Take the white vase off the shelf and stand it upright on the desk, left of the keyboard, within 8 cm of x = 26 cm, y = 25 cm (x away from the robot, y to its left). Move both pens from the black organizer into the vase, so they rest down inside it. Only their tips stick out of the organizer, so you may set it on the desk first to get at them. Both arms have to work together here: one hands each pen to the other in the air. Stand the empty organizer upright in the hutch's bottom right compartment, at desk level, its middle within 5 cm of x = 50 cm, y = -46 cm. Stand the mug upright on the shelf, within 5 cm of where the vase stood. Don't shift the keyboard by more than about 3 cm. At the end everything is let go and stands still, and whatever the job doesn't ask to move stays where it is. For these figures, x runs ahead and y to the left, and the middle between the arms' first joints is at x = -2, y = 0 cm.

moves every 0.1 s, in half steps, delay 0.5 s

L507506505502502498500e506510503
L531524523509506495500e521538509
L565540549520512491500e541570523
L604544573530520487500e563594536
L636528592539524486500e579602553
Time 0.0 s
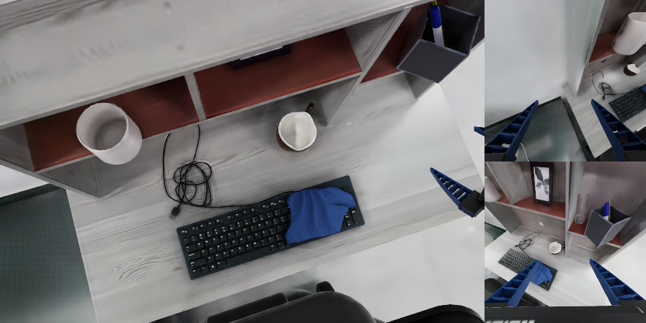C577 R589670293447557563575498566101e623650187 L388672254506558581600503491101e411665150

L660500604545526485500e591598569
L670466603549524485500e595586578
L658442587547522487500e590564575
L628434564538518490500e573542564
L579450537523510493500e546524542
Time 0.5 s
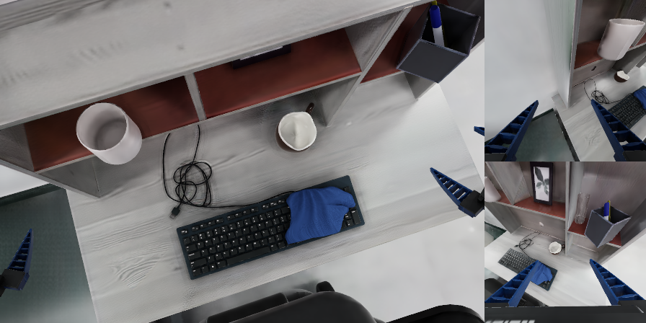C577 R589670293447557563575498566101e623650187 L404680265518543588598499481101e420678156

L532476515510504498500e520508515
L506494503
hold
hold
hold
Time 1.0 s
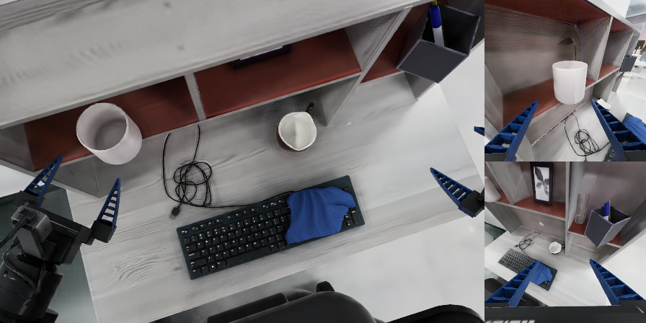C577 R589670293447557563575498566101e623650187 L440670286537507593593499463101e441696172

L504500513
L508502524
L514500526e476494500
L514500526e468490497
L512506524
L512504526
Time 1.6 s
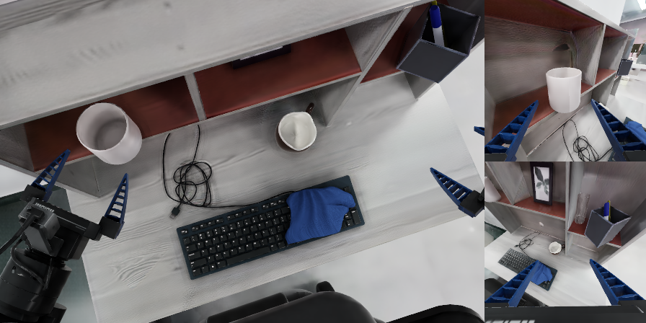C577 R589670293447557563575498566101e623650187 L443669287538504592592500462101e442697174

L508500515
L506500513e478492497
L507500517e474490498
L509506518
L507502517
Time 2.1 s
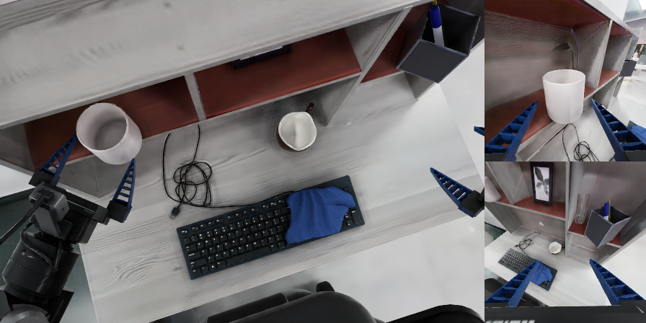C577 R589670293447557563575498566101e623650187 L445669294538504592592500462101e439696176

L505500517
L506500515
L506500513e486494502
L506500511e484494501
L507502509
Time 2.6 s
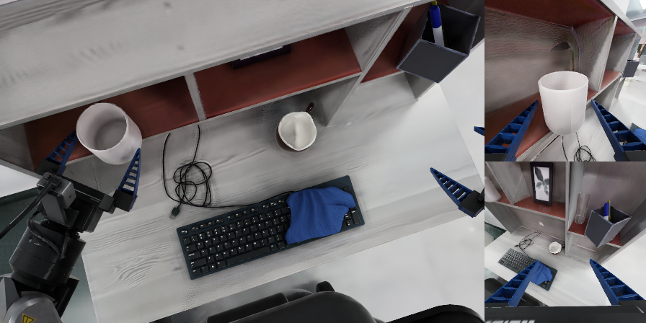C577 R589670293447557563575498566101e623650187 L447669298538504592592500462101e435695177

L505500509
L502500510
L502500510
L503500507
L504500503500500500460
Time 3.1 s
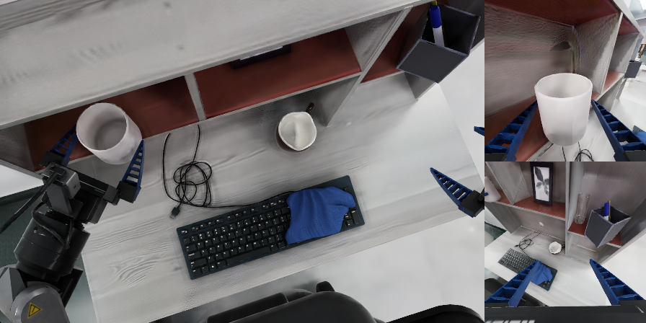C577 R589670293447557563575498566101e623650187 L449669301538503592592500462101e434694180

L502500502500500500460e492496497
L502498502500500500460e490496496
L500500500500500500460
L500500500500500500460
L500498500500500500460
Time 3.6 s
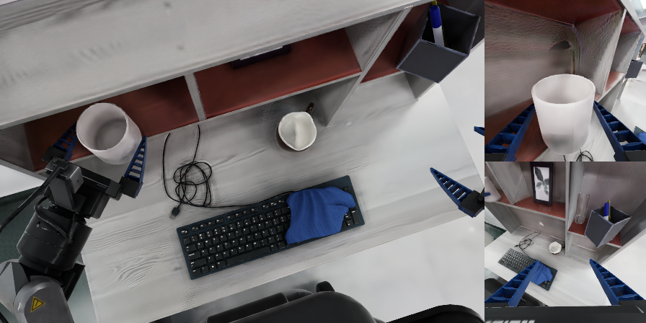C577 R589670293447557563575498566101e623650187 L449670303538504592592500462094e433694181

L500486500
L500476500
L500480500
L500492500
hold
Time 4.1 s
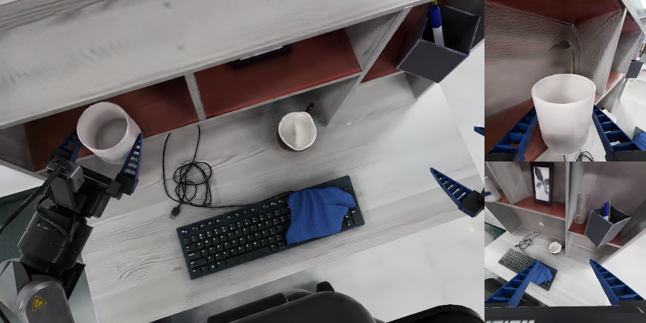C577 R589670293447557563575498566101e623650187 L449670303538504592592500462083e432694181

hold
hold
L502498490502502500490e504500490
L507496465506506501490e513504470
L514496433510510502490e527506445
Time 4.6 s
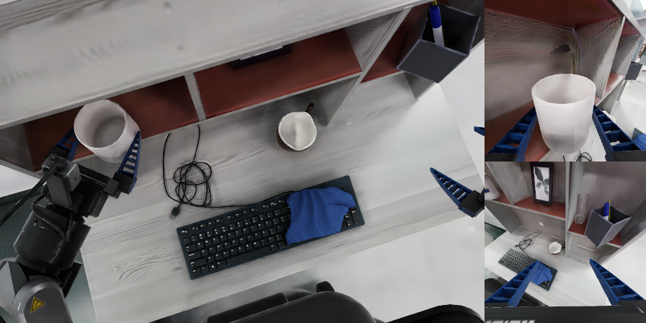C577 R589670293447557563575498566101e623650187 L449667304538504592592500462083e432694181

L515490413516512502490e535504429
L512482411518510501490e538500427
L508480424516506500490e534496438
L504486450512504502490e523496459
L499496480e511498483
L499500496
hold
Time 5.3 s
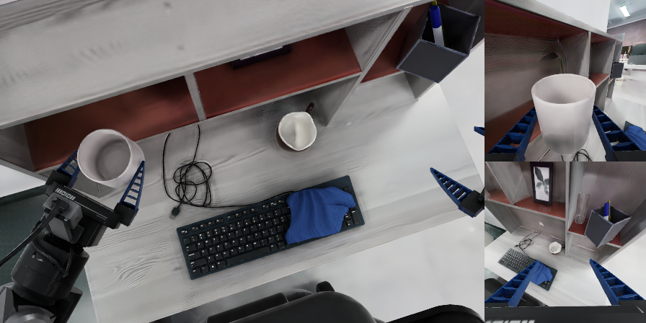C577 R589670293447557563575498566101e623650187 L453664289546495589589507454083e436694172

hold
hold
L498504500e502500498
L493518503498500500490e502500498
L485538508494498497490e502500498
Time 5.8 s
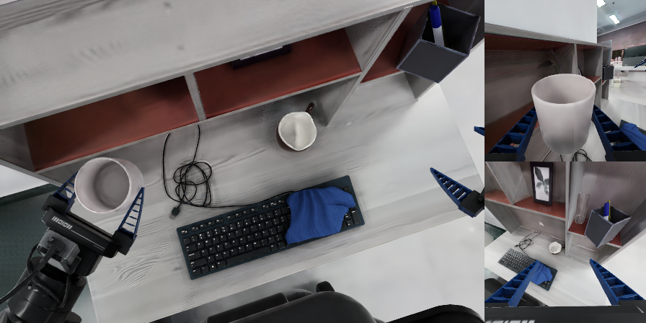C577 R589670293447557563575498566101e623650187 L454662281548490587587511453083e440694164

L478558509492500497490e504500499
L472574508492500497490e506502499
L469588507493498495490e508502499
L469600503493498493490e508502499
L470610497493498493490e508502499
L469618491493496493490e508502499
L472622486493494491490e508502499
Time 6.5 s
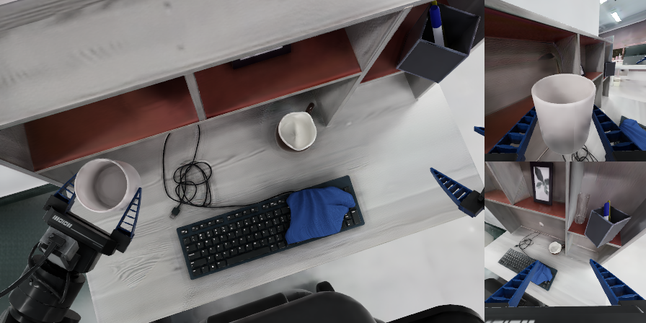C577 R589670293447557563575498566101e623650187 L450670282548492587587510453083e441694164

L475624478493492491490e510502500
L478624470493492493490e510502500
L481620463493490495490e510502500
L484616457493486495490e510502500
L487610451492486497490e510502498
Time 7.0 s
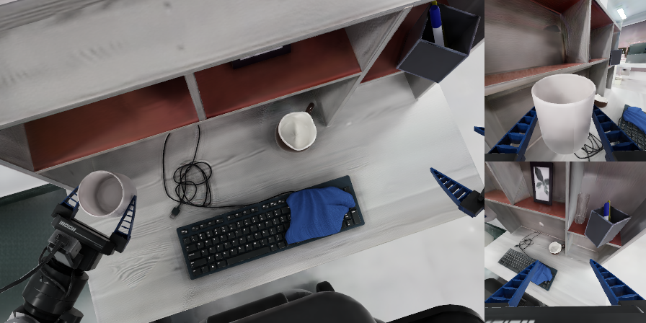C577 R589670293447557563575498566101e623650187 L442697281545494589589504455083e443694164

L490604448492486499490e508502499
L492592448494484499490e508502501
L496582451494486499490e508502501
L499570455492488501490e506502501
L498556463494490501490e504500499
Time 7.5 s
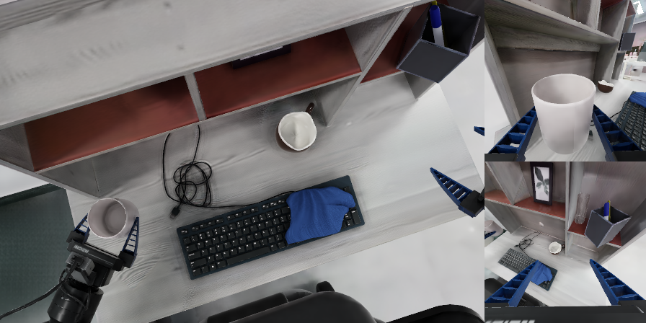C577 R589670293447557563575498566101e623650187 L436727272536496593593500464083e446695164

L501542470494492501490e504500501
L501524482e502500498
L501510492e500500500
L502504498
hold
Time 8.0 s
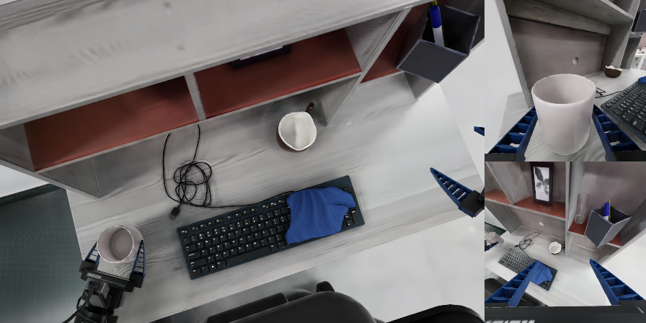C577 R589670293447557563575498566101e623650187 L434748260524501597597500476083e448695163

hold
hold
L500510500
L500518500
L498516500
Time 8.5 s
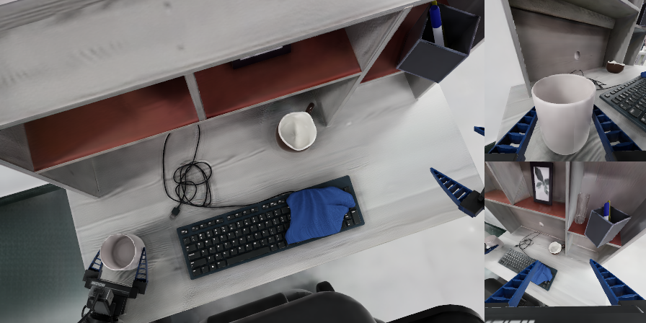C577 R589670293447557563575498566101e623650187 L434752257521504598598500479083e448695164

L498510502
L498506500
L498504500
L498502500500500500519e486496498
L498500500500500500519e486496496
L502504498498502502515
hold
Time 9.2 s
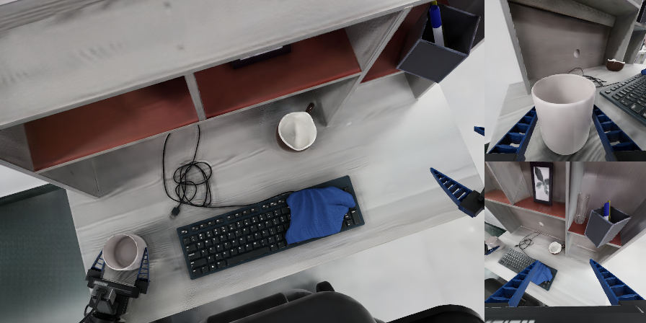C577 R589670293447557563575498566101e623650187 L434755257522504598598500478083e447696167

hold
hold
hold
L498488498
L498476498
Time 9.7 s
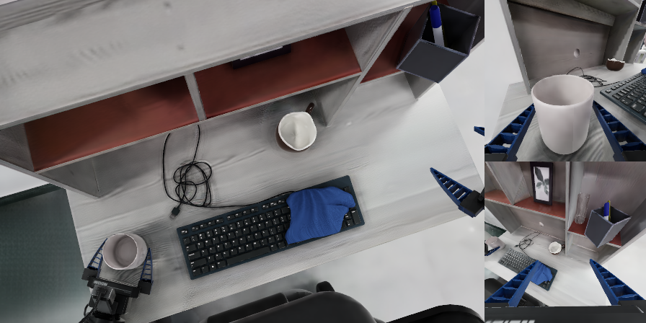C577 R589670293447557563575498566101e623650187 L434756257522504598598500478100e445696167

L501472496
L501472494
L501472496
L501472496
L503472496
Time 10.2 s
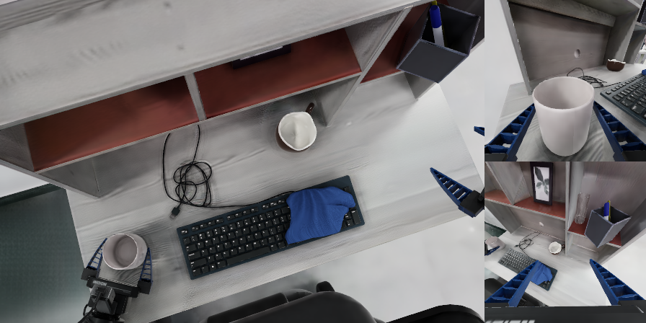C577 R589670293447557563575498566101e623650187 L434754257521504598598500479100e446695165

L503472496e488484470
L503482496e485486479
L503484492
L499478492
L498472490
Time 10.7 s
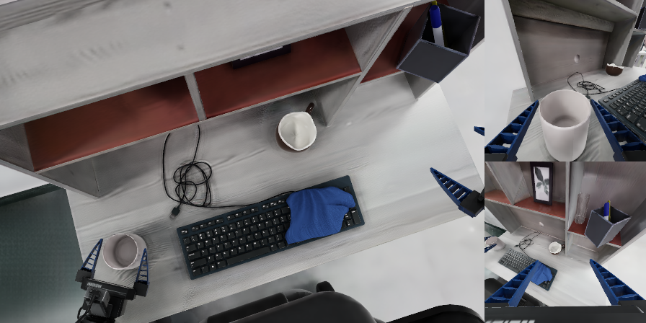C577 R589670293447557563575498566101e623650187 L434746256521504598598500479100e447693157

L498472490
L499484494
L497484493500500500460
L497476491500500498460
L497482493500500500460
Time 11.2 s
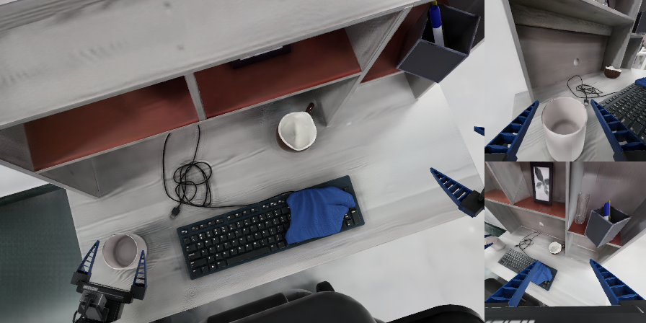C577 R589670293447557563575498566101e623650187 L434740255522504598598500478100e446689151

L498494498500498500469
L498500500500498500481
L500500500500500500493
hold
hold
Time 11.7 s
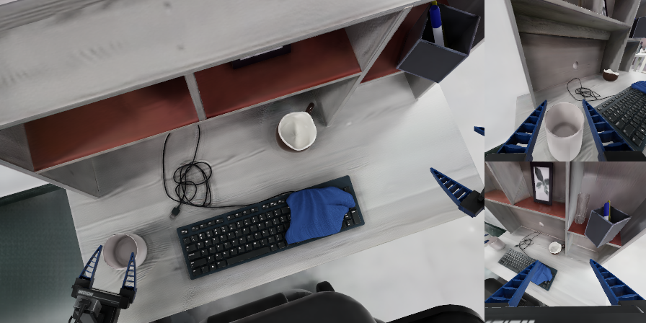C577 R589670293447557563575498566101e623650187 L433735253522504598598500478061e446686146

hold
R500500502e500502500
R496500510505502505500e496506499
R491500521511504508500e492514497
R487500530514506512500e490522496
R484498538518508517500e488528498
R485496542521512519500e482536497
R485496546523514520500e478540497
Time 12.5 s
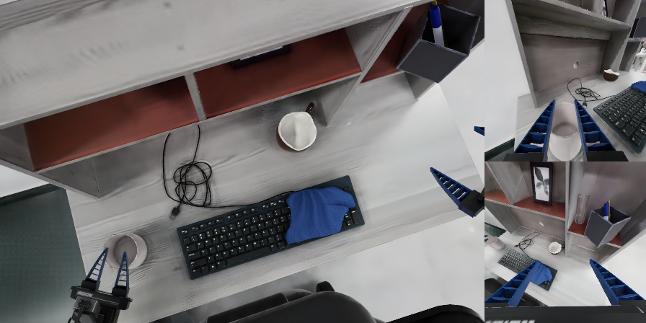C577 R589670293447556563575498566101e622650187 L433735253521504598598500479036e446686145

R484494550525516522500e476544498
R486494550527518524500e472546500
R488494549528522527500e468550499
R491496545526526528500e464550500
R492498541524526528500e461550502
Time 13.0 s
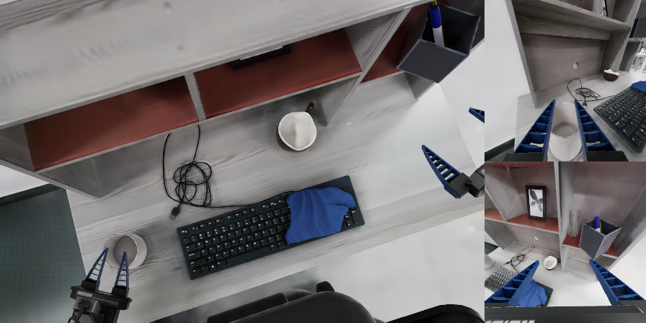C577 R586669303446538576581497559101e619657186 L433735253521504598598500479036e446686146

R493500535522528528500e459550506
R495504532518530527500e455548505
R494508525516532527500e454546507
R493512517512532526500e452544507
R490518511508528526500e454538507
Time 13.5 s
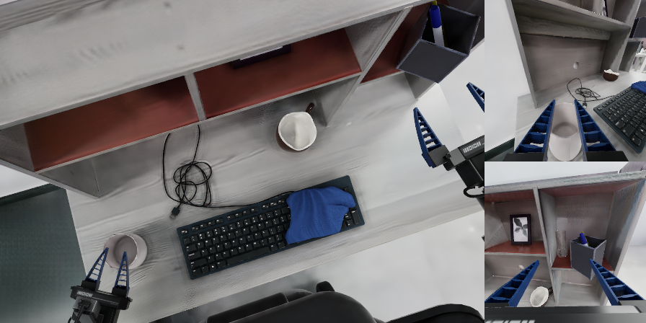C577 R585667316459506591591503540101e611668186 L433735253521504598598500479036e446686146

R489520506504526525500e454536509
R490522502503526523500e456532509
R486520500501524520500e460528510
R482520497499520518500e462524508
R483518495497516518500e467518507
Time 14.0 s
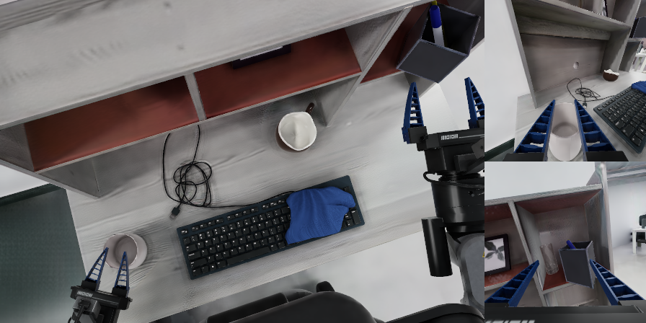C577 R586669322489485598597520514101e600680187 L433735253521504598598500479036e446686146

R487516494496512512500e475514506
R489512494498508510500e481510503
R492506497499506506500e488506502
R494502499e495504503
hold
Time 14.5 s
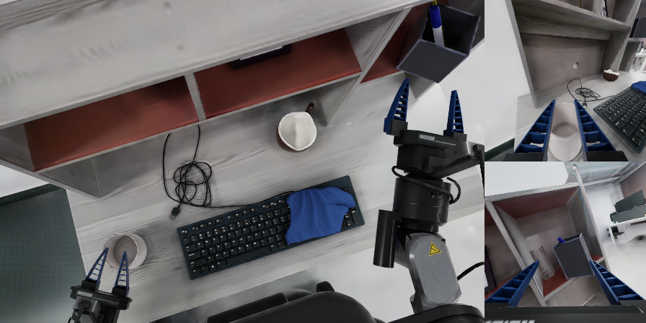C577 R584674322514485598593537492101e590687189 L433735253521504598598500479036e446686146

hold
hold
hold
R502498502e505500505
R509492509498504498500e515502519
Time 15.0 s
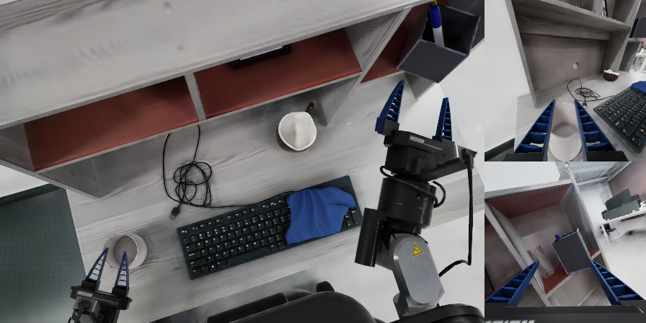C577 R582677321521488597590542486101e586689190 L433735253521504598598500479036e446686146

R515486519497508495500e527504537
R516482527495510495500e536504554
R517486533489510492500e544502568
R513490536483510489500e547498578
R506494537476508486500e547492586
R499498534472504484500e545486588
R496500528471502479500e542478583
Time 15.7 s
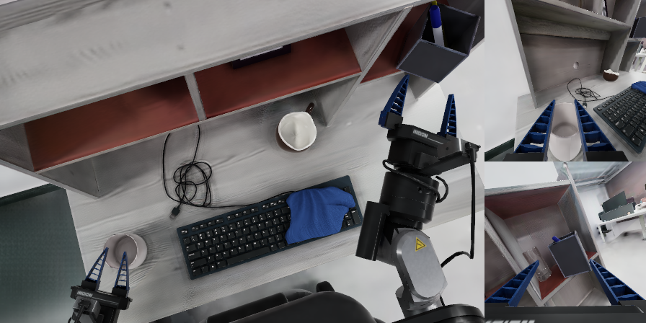C577 R585675324525490596590539480101e590689195 L433735253521504598598500479036e446686146

R495504519469500477500e535476576
R494502513473498480500e529476563
R497500508480498483500e521478546
R497498506488498488500e512486528
R497498504495498495500e504494511
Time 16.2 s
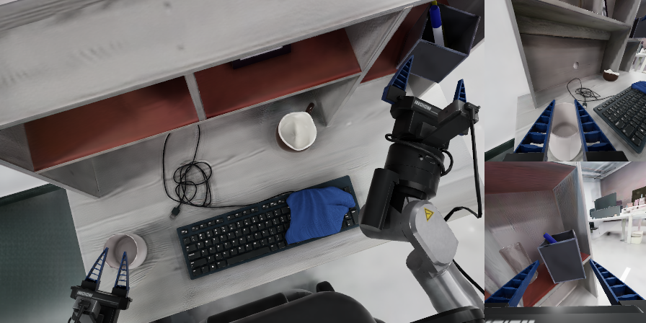C577 R588676332533508594592521466101e602687215 L433735253521504598598500479036e446686146

hold
hold
hold
hold
R504500511
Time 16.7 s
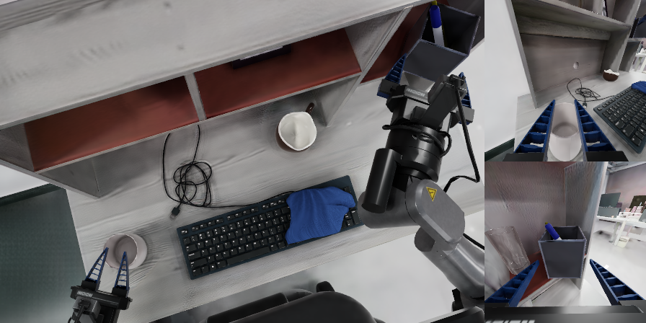C577 R588678334535521591594500465101e607682228 L433735253521504598598500479036e446686146

R509502522
R512502526
R512500526502502500500
R510500524
R507500517
R506500515
R507500517500502500500
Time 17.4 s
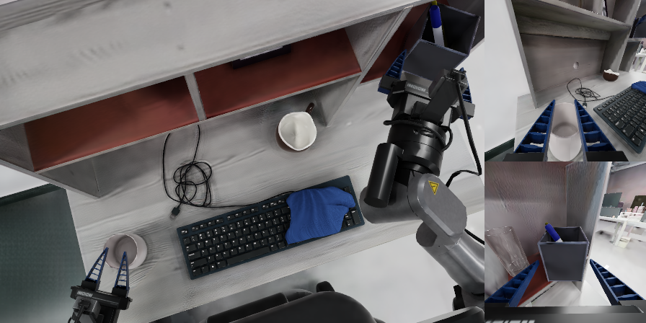C577 R588678337534521592594499465101e608682229 L433735253521504598598500479036e446686146

R507500517
R506500515
R506500515
R506502513
R506500511
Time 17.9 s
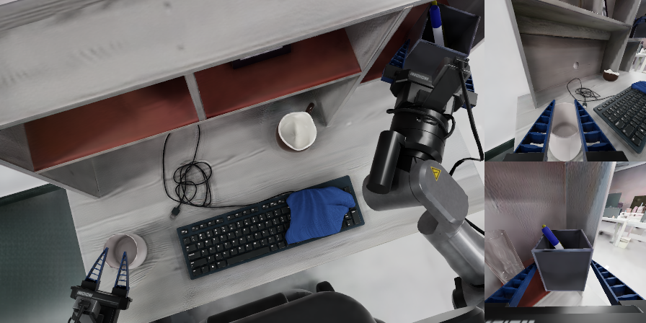C577 R590678342535520591593500464101e607681232 L433735253521504598598500478036e446686146

R504500511
R504500511
R503500509
R503500507
R503500507
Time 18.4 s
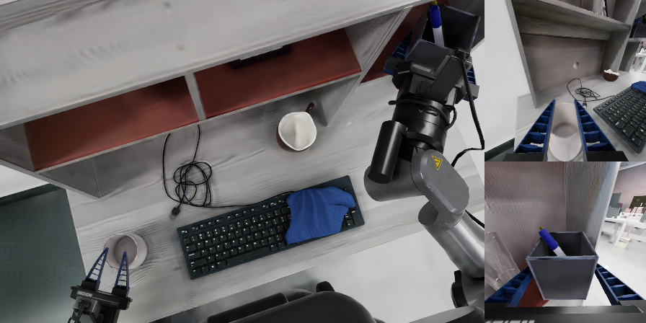C577 R592679346535521591593500464101e607681234 L433735253521504598598500478036e446686146

R503500505500502502460
R502500502500502502460
R502500500500502500460
R502502500500500500460
R500502500500500500460
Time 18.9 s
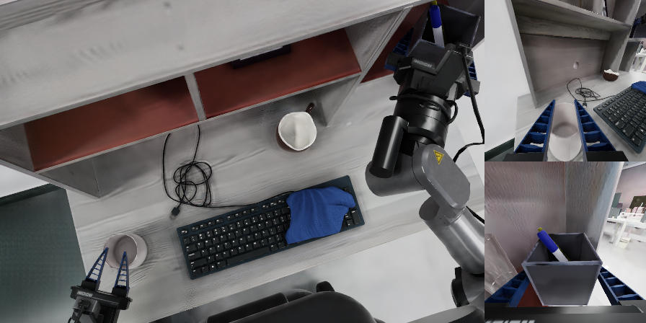C577 R593679348535520591593500464101e607681235 L433735253521504598598500478036e446686146

R500490500
R500476500
R500478500
R500486502
R500496500
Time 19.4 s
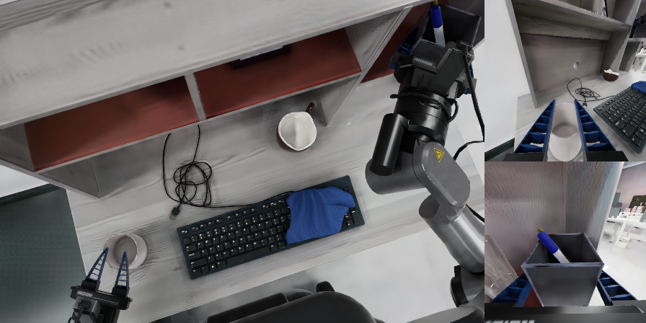C577 R593679348536521591593500463087e607681236 L433735253521504598598500478036e446686146

R500496500
R500496500
R500496500
hold
hold
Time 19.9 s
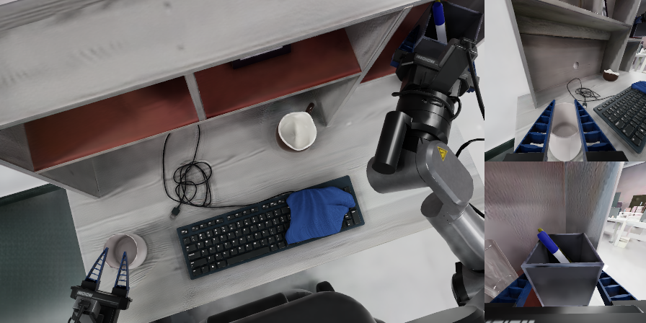C577 R593676348536521591593500463087e607680236 L433735253521504598598500478036e446686146

hold
hold
R551488471505518505490e501506478
R648464406519552511490e504516434
R669462378522558512490e504516420
R590486429511530506490e504508450
R519504481500506502490
R500504500
R500502500
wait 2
R502512500e497502495
